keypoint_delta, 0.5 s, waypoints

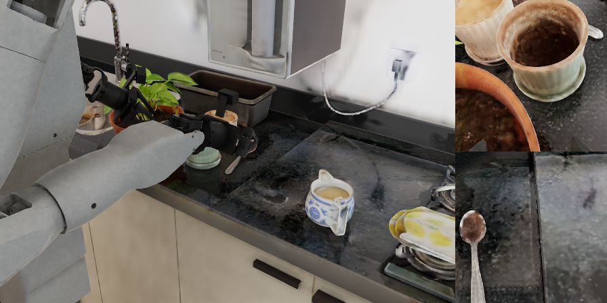R 28 509 1025, 57 40 72, 78 2 -62, 89. L -203 507 1142, 76 59 26, 19 19 -96, 47. Camera 660, 0 47 88, 100 0 0

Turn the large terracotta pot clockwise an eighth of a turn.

L515542506480524495478523504
